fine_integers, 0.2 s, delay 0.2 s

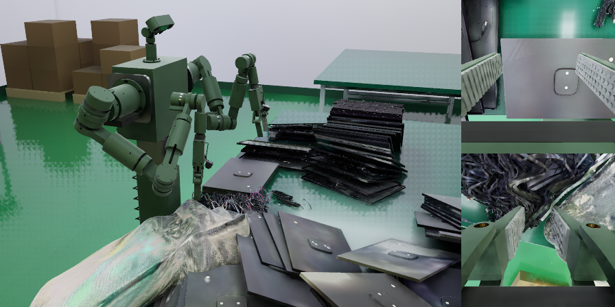R 287 -227 129, -1 -12 -99, 34 -93 11, 31. L 379 315 213, 21 0 -98, 0 -100 0, 82. Camera 944 -1676 871, -32 88 -34, 94 34 0
28666,-22666,12927,29796,5244,-524,3053,37922,31547,21308,-31230,-59,-3275,8226

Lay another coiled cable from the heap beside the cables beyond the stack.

28627,-22739,12475,29784,5278,-544,3037,37916,31549,21294,-31230,-59,-3276,8500
